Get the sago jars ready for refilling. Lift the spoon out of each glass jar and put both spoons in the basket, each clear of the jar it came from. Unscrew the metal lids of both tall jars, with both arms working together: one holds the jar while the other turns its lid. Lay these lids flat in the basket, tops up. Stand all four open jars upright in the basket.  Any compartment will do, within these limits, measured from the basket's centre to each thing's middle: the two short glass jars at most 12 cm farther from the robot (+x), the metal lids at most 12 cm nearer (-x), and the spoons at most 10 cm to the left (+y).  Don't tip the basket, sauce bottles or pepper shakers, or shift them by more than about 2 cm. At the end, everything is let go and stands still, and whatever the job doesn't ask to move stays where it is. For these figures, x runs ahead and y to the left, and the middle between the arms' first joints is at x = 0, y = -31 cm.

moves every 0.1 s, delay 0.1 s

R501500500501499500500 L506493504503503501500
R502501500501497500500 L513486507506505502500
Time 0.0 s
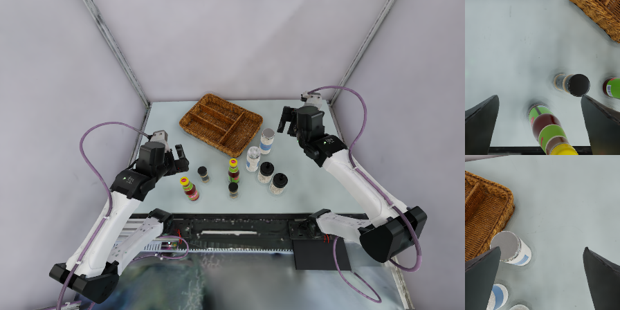C560 R552645371510540591598510485085 L440665337501568573597483514086

R501500500501496500500 L530480508510513503500
R502496501503495499500 L543473509514519504500
R501492501504493499500 L559463509519525503489
R501491501505492499500 L570456509522528501489
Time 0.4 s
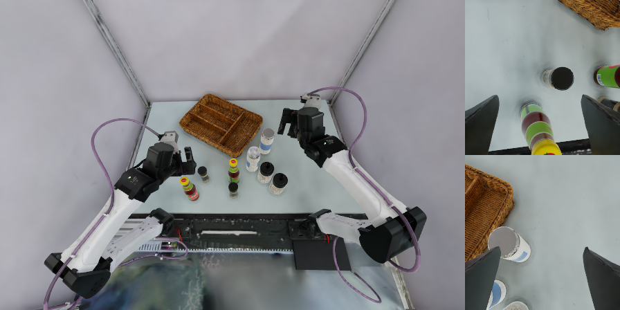C560 R552647371507542590599510488085 L450664335513566574599485496085

R501491502505492498500 L581452507525531499483
R500491502505492498500 L589451505526533497490
R499491503505491498500 L596452500526535493485
R500492502505491498500 L602451495525536489490
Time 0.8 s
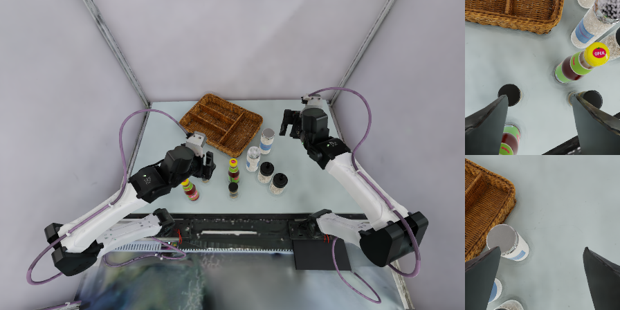C560 R553647370502541591599508494085 L474658331540555574590490458066

R500491502505491498500 L604459491524536486484
R500491502505491498500 L605467487522536485490
R499491502506491498500 L601477486520534483491
R500492502506491498500 L598487484518532482500
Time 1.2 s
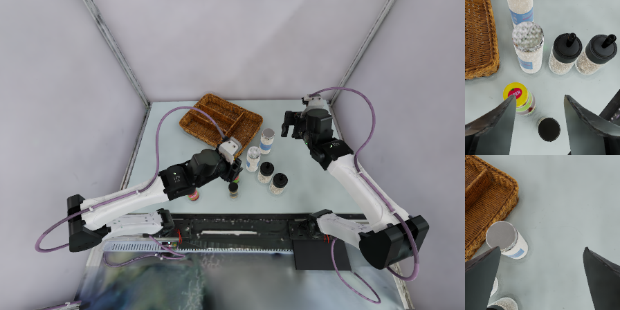C560 R554647370496540592600507502085 L506656326569541560567496425049

R500492502506491498500 L593491485515529481500
R500490503506492498500 L589492484514527481500
R499489503506492498500 L575500490510522484500
R499490502506492498500 L563508494508517487500
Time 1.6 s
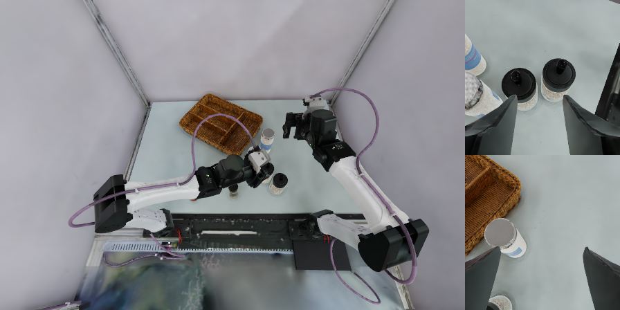C560 R554647370491539592600505508085 L529667322585533542545497411047

R499491502506492499500 L544504501506510489500
R500491502506492499500 L531499504505505490500
R499490502506493499500 L521488504505503490500
R498490502505494499500 L517482504505502490500
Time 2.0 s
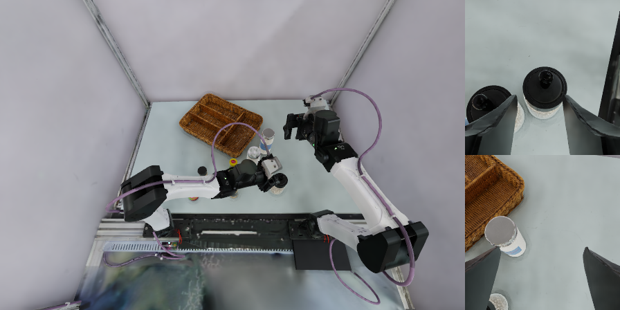C560 R555648369486538591599504514085 L538677322588532537539497408047

R498490502505496499500 L514480502504502492500
R499491502505497500500 L511481502504502493500
R500491503505498500500 L510481501504502494500
R500491503505499500500 L510481501504502494500
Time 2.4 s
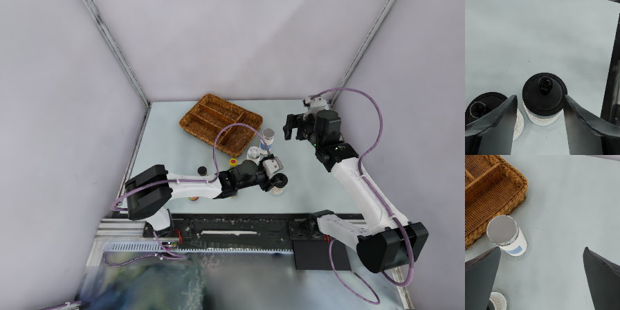C560 R554648369483538591599504517085 L539677323588530537539497408047

R500491502504499500500 L510481501504502494500
R500493502503499500500 L509482501503502494500
R500497501 L508483501503502495500
L506488500502501496500
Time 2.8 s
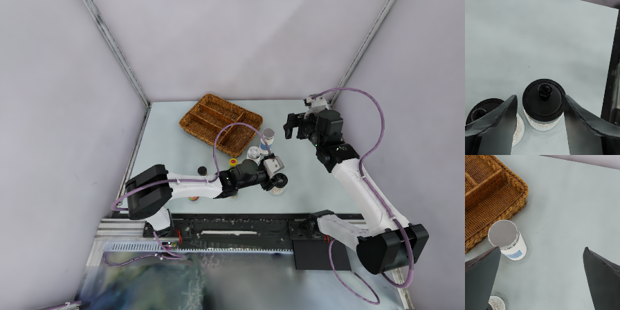C560 R554645370482534592598503518085 L540673323590526536538497408047

L503494500
hold
L499502500
L499503500
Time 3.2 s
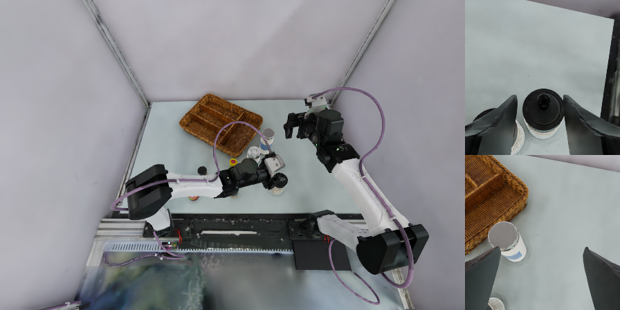C560 R554645370482534592598503518085 L541671323590523536537497407047

L499503499
L499503500
L499503499
L499503500
L499503500
L499502500
L499502500
L499502500
L499502500
L499502500
L499502500
L499502500
L499502500
L502504498
L505506497500501499500
L508513498
L510516501
L510516504500500499500
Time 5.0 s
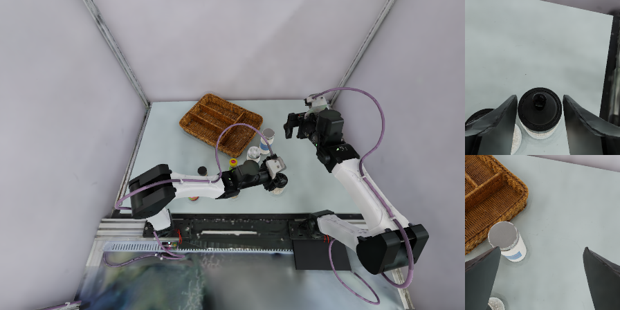C560 R554645370482534592598503518085 L543675322591524535537498407047

L509514504
L507507503
L507500503501500497500
L505494502501500497500
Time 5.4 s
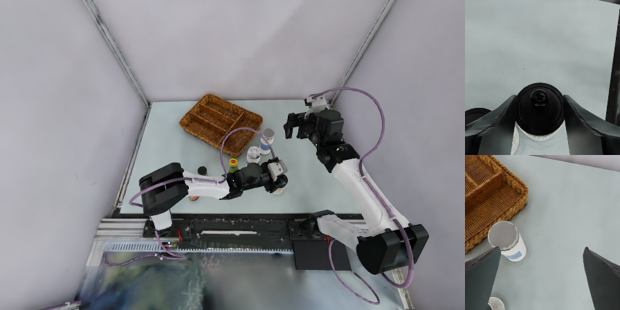C560 R554645370482534592598503518085 L544682323590527535537498407047

L504492502501500497500
L504491502501500497500
L504491502501500497500
L504491502501500496500
L504491502501500497500
L504492502501500497460
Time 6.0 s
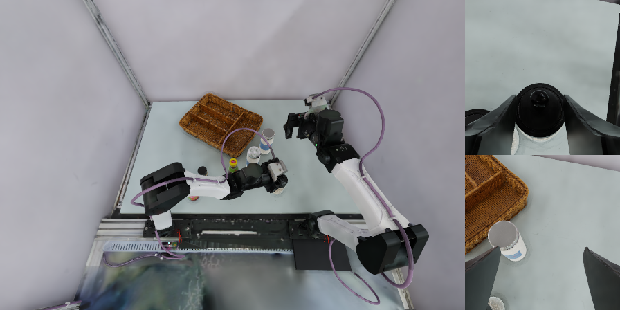C560 R554645370482534592598503518085 L545682323590525535537498407047

L503494501501500498460
L502495501501500498465
L501496501500500499487
L501496501500500499487
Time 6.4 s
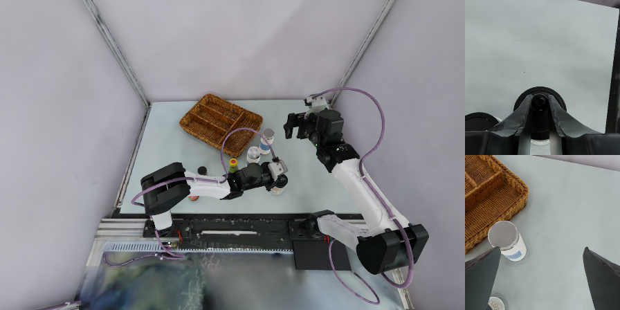C560 R554645370482534592598503518085 L545681323590525535537498407014

L501496500500500499487
L502486500501500497490
L504476501502500495490
L503473501501500497490
L502471501500500499490
L497470499499500503490
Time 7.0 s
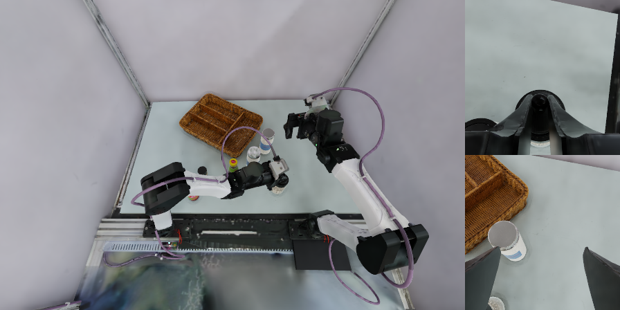C560 R554645370482534592598503518085 L547677324591521535536498407014

L490475496497500507490
L487472495497500508490
L487468495497500507490
L487466495498500506490
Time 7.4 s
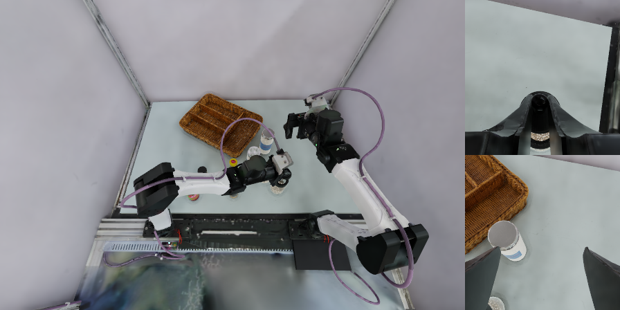C560 R554645370482534592598503518085 L547666324591523535536497407014

L487465495498500506490
L488461495499500504490
L490456494500501502490
L486464507508502499490
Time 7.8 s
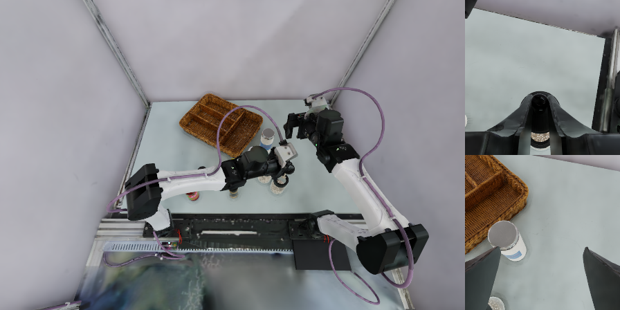C560 R554645370482534592598503518085 L547652324591522535536497407014

L482474519516502498490
L474491532523502501490
L470501543528501502490
L465519551529500509490
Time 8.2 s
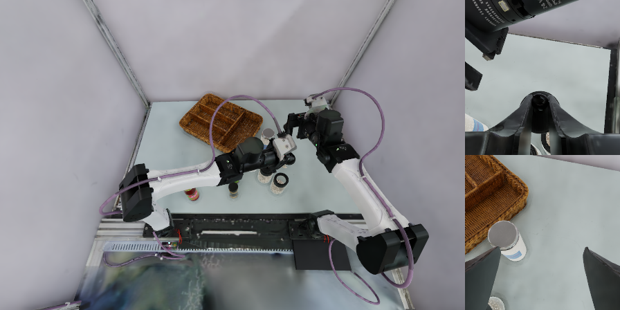C560 R554645370482534592598503518085 L543646332592514537536511407014

L465529554529500514490
L462527558527499520490
L460526561524497524490
L455533562518496528490
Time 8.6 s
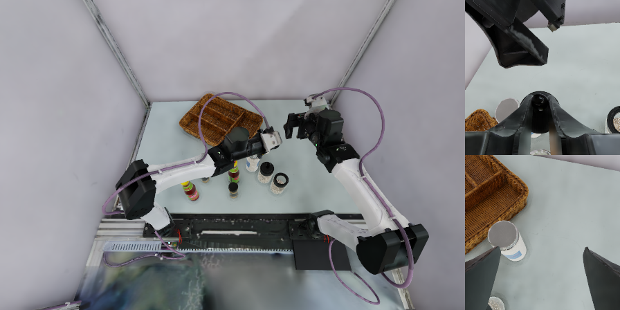C560 R554645370482534592598503518085 L534651348589513544537536414014

L452537562514495530490
L448541561509495531490
L446545559506495532490
L443549557502495533490
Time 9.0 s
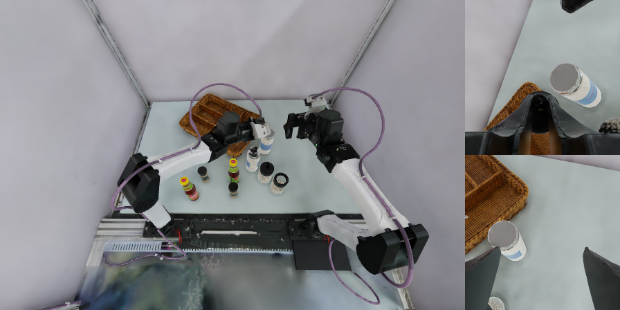C560 R554645370482534592598503518085 L519658373579526556533559426014

L441550555499494533490
L438551553496494533490
L435552552495494533490
L435553549493494532490
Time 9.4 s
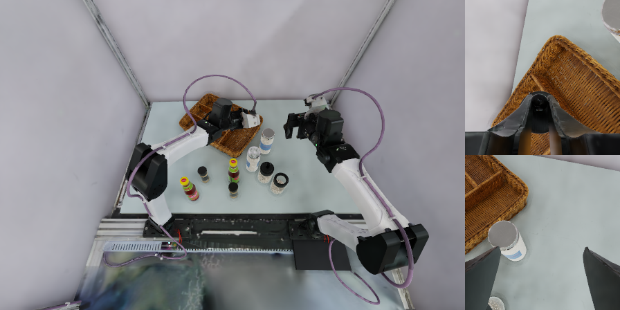C560 R554645370482534592598503518085 L505666390567541562523568430014

L434555546491495531490
L437556541489496529490
L439556537488497527490
L443556532487498524490
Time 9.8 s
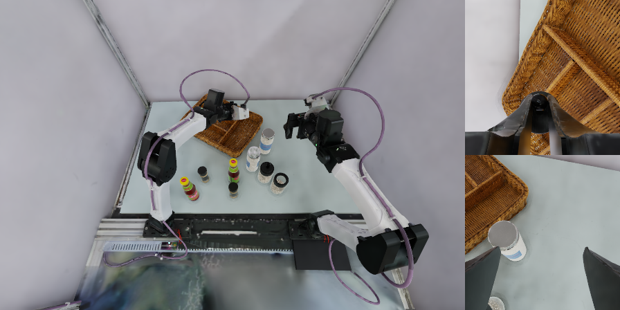C560 R554645370482534592598503518085 L487678411549559565510570429014

L447557528487498522490
L458558521488499518490
L468559516488500514490
L482553503490501510490
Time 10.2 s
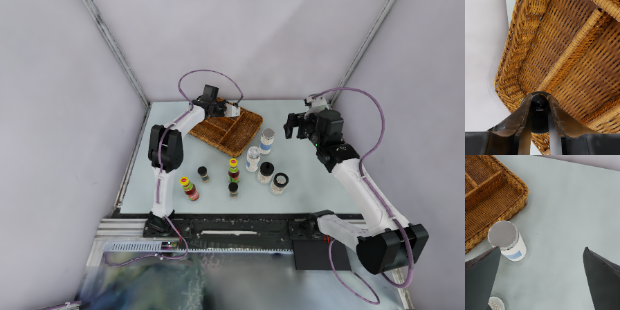C560 R554645370482534592598503518085 L475692424538569562502567425014

L493544495492502506490
L495532490494501504490
L495524490495501503490
L495522490495500503490
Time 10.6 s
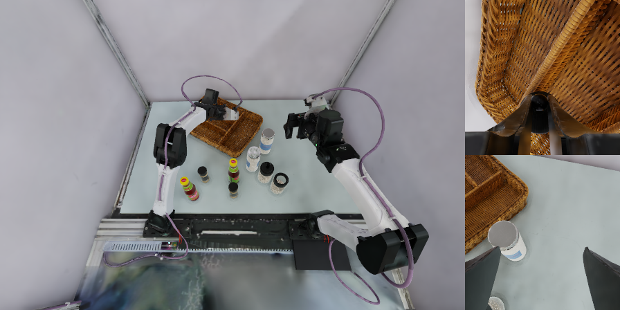C560 R554645370482534592598503518085 L475699425536571560499565424014

L495521490495501503490
L495521489495501503490
L495521489495501503490
L495521489494501503490
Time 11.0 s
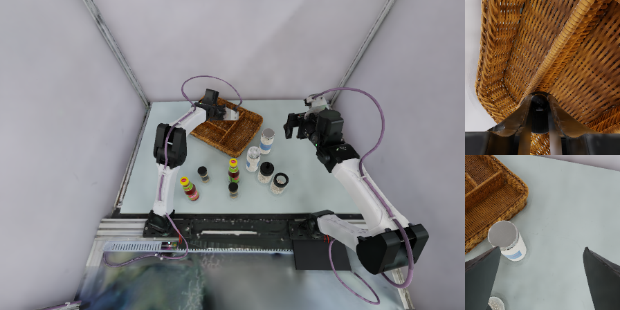C560 R554645370482534592598503518085 L475699425536571560499565424014

L495520489494501503490
L496517490495500502490
L497513491496500502490
L497508494497500501490
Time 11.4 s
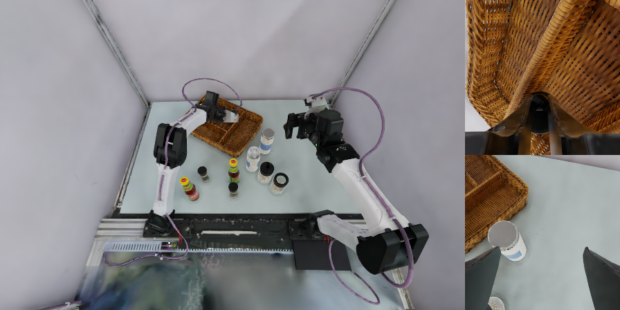C560 R554645370482534592598503518085 L474704423535574558497562422014

L499501498
hold
hold
hold
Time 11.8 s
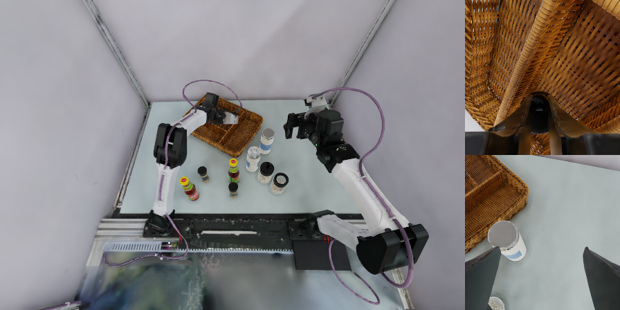C560 R554645370482534592598503518085 L473704422535574557497562421014

hold
L500498500
L500497501
L500497501
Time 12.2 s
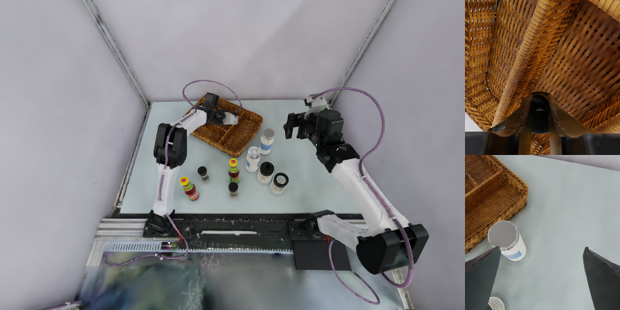C560 R554645370482534592598503518085 L473705422535575556497561421014

L500497501
L500497501
L500497501
L500497501
L500497501
L500497501
L500497501
L500497501
L500497501500500500519
L500497501500500500519
L500498501500500500517
hold
L499502499
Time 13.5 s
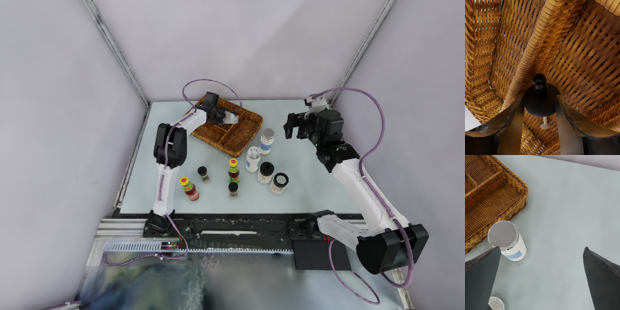C560 R554645370482534592598503518085 L473704423535575557496562421032

hold
hold
R496505494499498500500 L502488504502500499500
R492510488497497499500 L503476509505500498500
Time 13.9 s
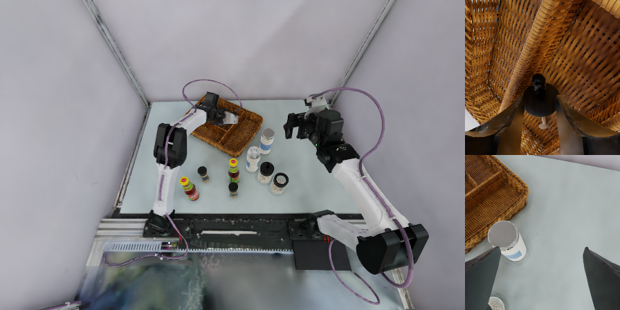C560 R554646370482534592598503518085 L473704422535575556496561421032

R491514481497496499500 L496476498502500499500
R492512477497495499500 L489482486497500501500
R492510473498494499500 L488471484496499500500
R492510472498494499500 L490453490
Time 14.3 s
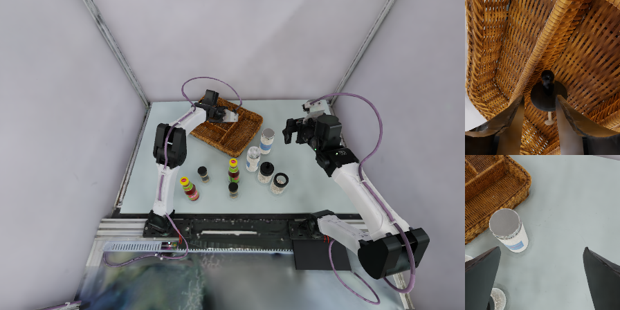C560 R554650365481537591598503520085 L472700422534576556496560420032

R491513470498494499500 L508447486502497494500
R489515469497493499500 L526446481504495489500
R490516468497493499500 L534453463503492484500
R491516468497493499500 L540456456503490482500
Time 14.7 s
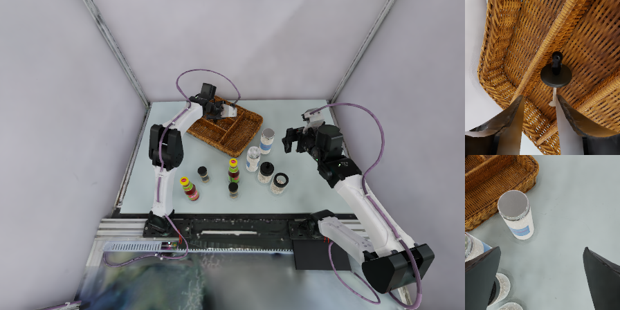C560 R552652357477538590597503523085 L473689419535574557502561421032

R492517467497492499500 L544457449502489478500
R492518466497492499500 L543454448503487476500
R492519466497492498500 L543454445502486473506
R491520466497492498500 L544455442501486471506
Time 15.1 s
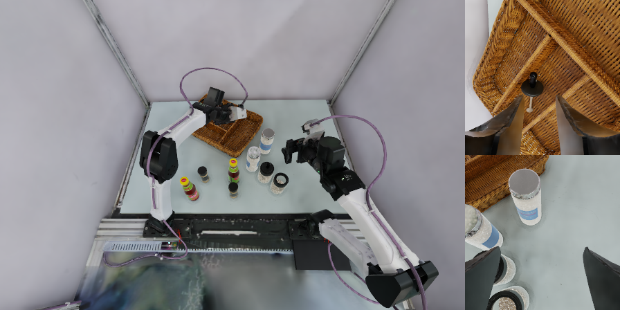C560 R551656348473538588596503528085 L486679401543569558517557420032

R493521467497493498500 L546457440500487469508
R496521469497494498500 L547460438499488468500
R497521470497495498500 L547463437497489466505
R498522471496496498500 L547465437496490465500
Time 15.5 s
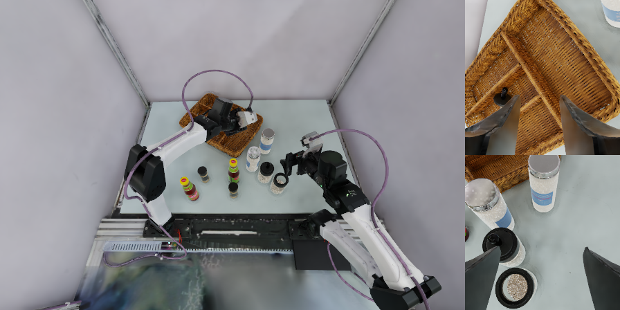C560 R549661337466538586593503536085 L502668377556557560539546420041

R498521471497495499500 L545468438495491465505
R499521472497496499500 L544469440495492464500
R499521474497496500500 L541474442495494464500
R497521475497495500500 L539477444495495464500
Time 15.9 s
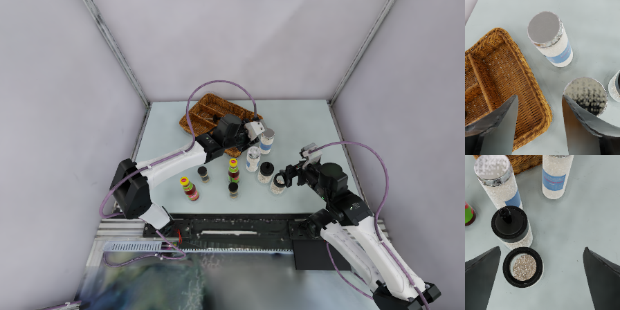C560 R548665329460538584591502542085 L516662355569544558551527418045

R497520479498495500500 L534481449494497465500
R497519481499496500500 L532483454494498466500
R496516486500496501500 L523499465494498472500
R495513490501497501500 L516514473494499479500
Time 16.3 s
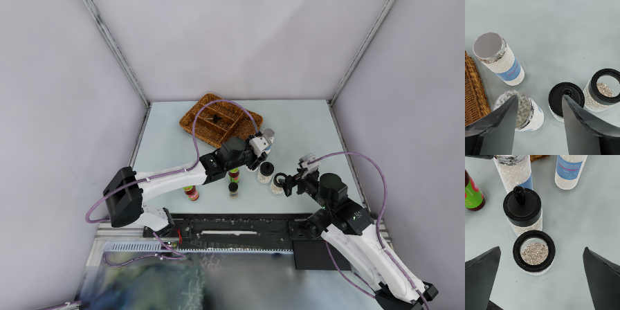C560 R546670324455537581588502548085 L525663340578533553554509416045

R496515498 L511518489496498486500
R495517503 L510517501499497491500
R495514506 L510511507501497493500
R495508507 L507510506501497495500
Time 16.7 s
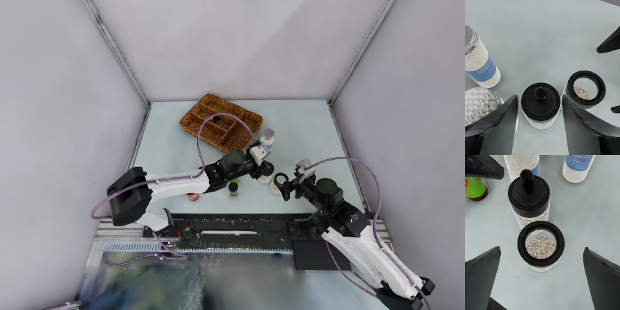C560 R545677322454539580587501550085 L528670335581527551553499416045

R496499506502500503500 L503505504501497495500
R496496505502500503500 L502502503501498496500
R497496503 L500501502501498497500
R496497502 L500503502501498498500
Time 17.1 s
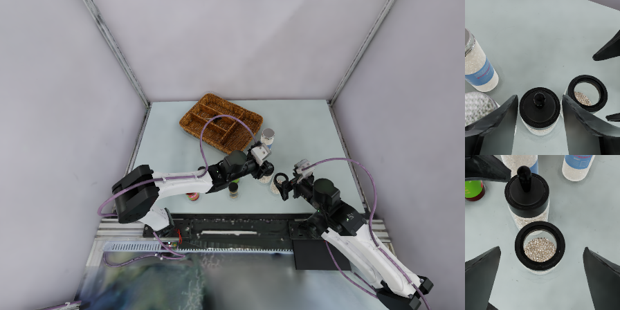C560 R545678323454538580587502549085 L529670335582526551554498416045

R497498502 L499504501501498498500
R497498501 L499504501501498498500
R497499501 L499504501
R498500500 L500502501
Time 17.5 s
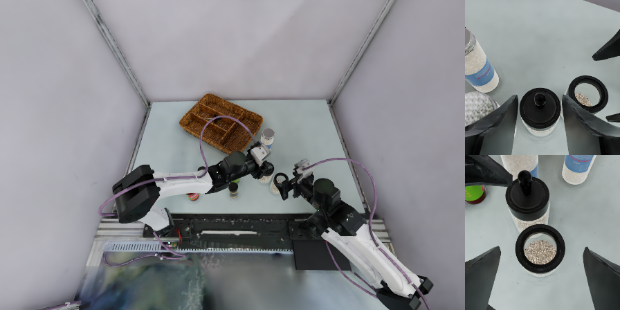C560 R544677324453536581587502549085 L529671336582525552554498416045

hold
hold
hold
hold
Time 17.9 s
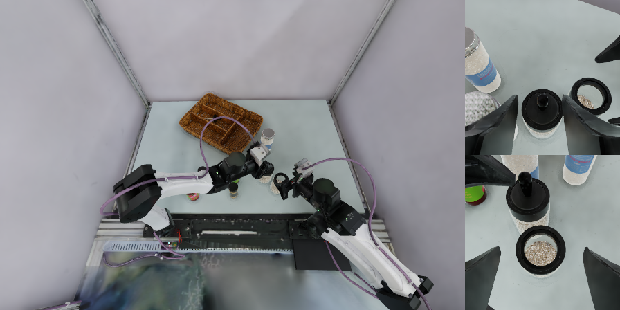C560 R544677324453536581587502549085 L529671336581523554556498417045

L499502499
hold
hold
hold
hold
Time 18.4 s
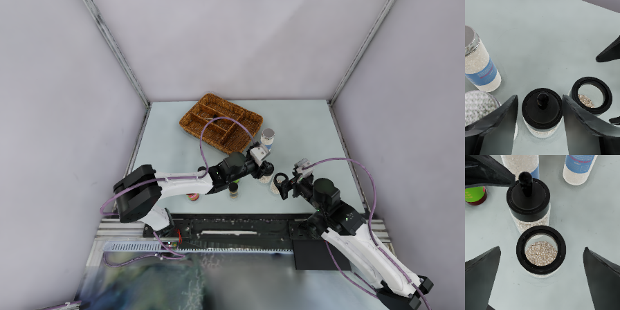C560 R544677324453536581587503549085 L529671336581523554556498417045

hold
R498503503500499501500 L503503499
R495506506501499501500 L506507498501501499500
R494514508 L509514500
R494519509 L511519502
R494519509501500500500 L511518505500500500500
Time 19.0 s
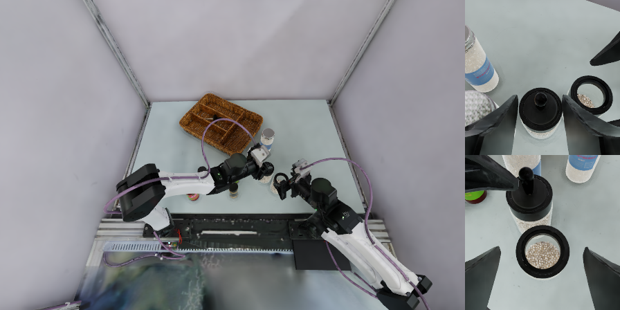C560 R543682325452538579586503550085 L531676336581524553555498417045

R495516510 L510514506
R496508510 L508506506
R496503509 L508500505502500497500
R498496507503500501500 L506494504502500496500
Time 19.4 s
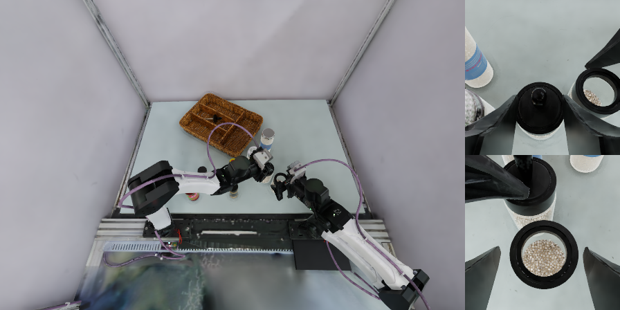C560 R542689326453539579586503550085 L532682337581527553555498417045

R498494506503500501500 L506492503502500496500
R499494504 L505492503502500497500
R500495503 L504493502
R500495502 L503494502
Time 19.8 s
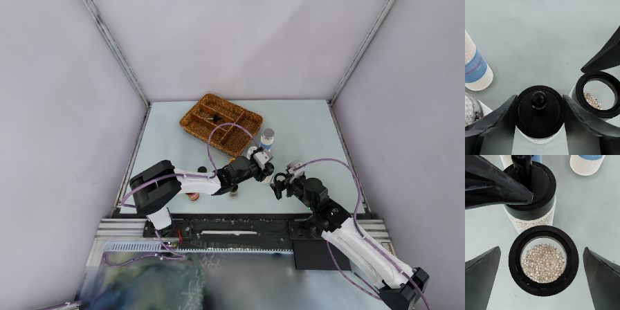C560 R541688327452538579586504550085 L533681337581525553555498417045

R500495502 L503495502
R501496502502500500460 L503495502501500498460
R501496502502500500460 L503495502501500499460
R501497501502500500460 L503495502500500499466
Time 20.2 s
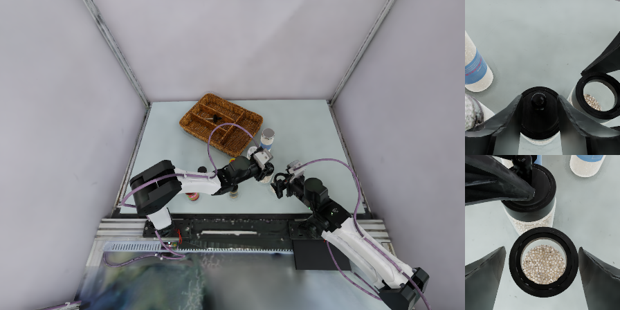C560 R541688328452538579586504550070 L533681337581524553555498417024

R500497501501500500460 L502496501500500499487
R500497501501500500460 L502496501500500499487
R500497501501500500460 L502496500500500499487
R499482502505500502490 L503484501501500497490
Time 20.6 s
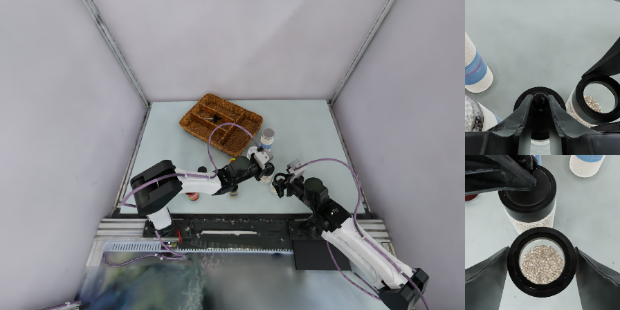C560 R541688328452538579586504550065 L533681338581524553555498417014

R498468504508500504490 L505472502503500495490
R500464502506501503490 L502470502502500497490
R500461501504500502490 L500468500501500498490
R499457501504500503490 L494469498499500502490
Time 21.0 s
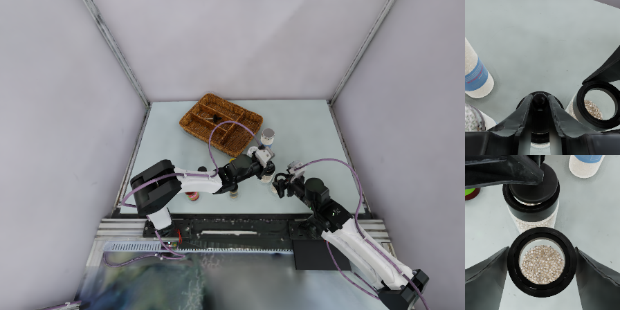C560 R542686327452538579586503551065 L535677338582522553555498417014

R499458502503501503490 L489474494497500506490
R498469502502501502490 L489472494497500506490
R498477503 L489469494497500506490
R498483503503501502490 L490467495497500505490
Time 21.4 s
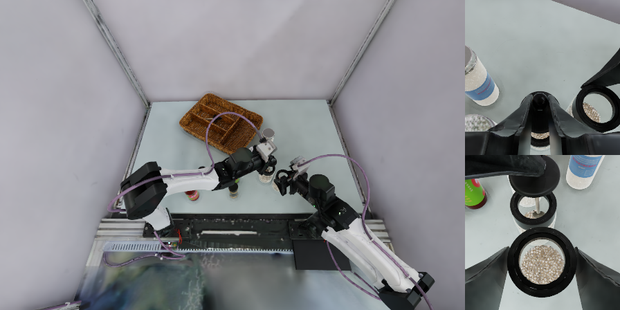C560 R542678327452537579586503551065 L535665338582522553555498417014

R499484503503501503490 L490465495498500505490
R502472506506498497490 L490466494497500505490
R506462508507495492490 L489468492496501505490
R508451514507493486490 L478478499489497505490
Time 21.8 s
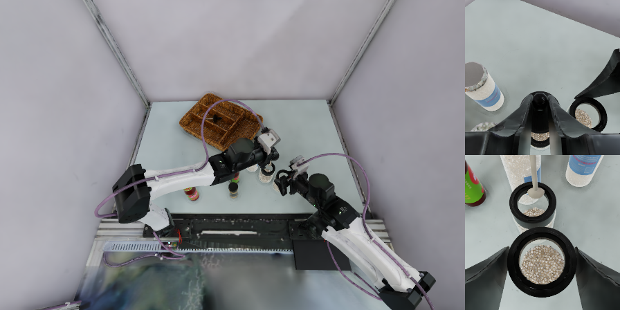C560 R543676327453539579586499551065 L535651338582523553555497417014

R510449519506493482490 L467488504482494506490
R502448525505492481490 L454498511474489506490
R496448531505492482490 L445504516469485506490
R484446539506493487490 L440513521465482505490
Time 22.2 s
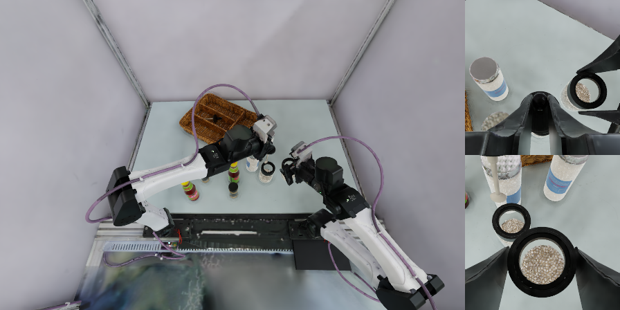C560 R544662335458544579582483554065 L527644344575533557564486424014

R475443545508495491490 L438522522462480505490
R465444550508497498490 L436528529462477504490
R457444554507499503490 L435530534463475503490
R449449558507499507490 L434534540465474502490
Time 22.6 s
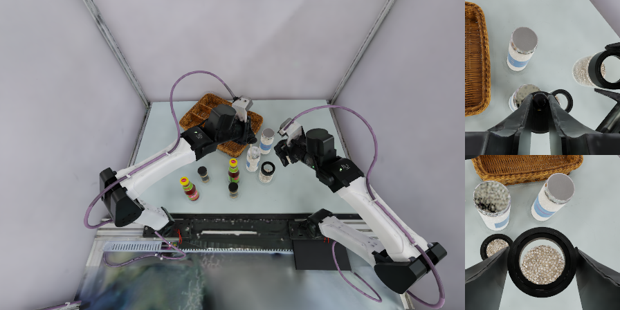C560 R536651350458549576578476558065 L509644358560551562580467449014

R445450560507500510490 L434539543466474502490
R442458562507501513490 L432542544467473501490
R439466563506502514490 L433541543468473500490
R438477564505503515490 L434541542470473499490
